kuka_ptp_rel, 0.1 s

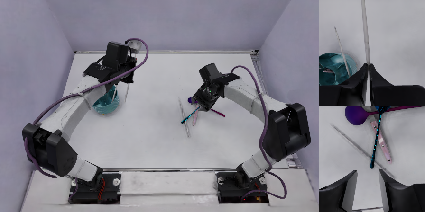R joints 24 95 71 -46 4 64, 322 -141 104, 32 8 -94, -61 -75 -27, 36. L joints -23 88 82 -36 -6 1, 395 160 238, 72 -20 -66, -33 -94 -7, 5. Camera -110 43 857, 50 -1 -87, -1 -100 0

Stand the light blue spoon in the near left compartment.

R: PTP_REL {A1 -0.01, A2 2.61, A3 2.01, A4 -1.66, A5 -0.22, A6 1.01}
R: GRIP(36.1)
L: PTP_REL {A1 2.17, A2 -0.55, A3 -0.54, A4 0.77, A5 1.95, A6 1.34}
L: GRIP(0.0)
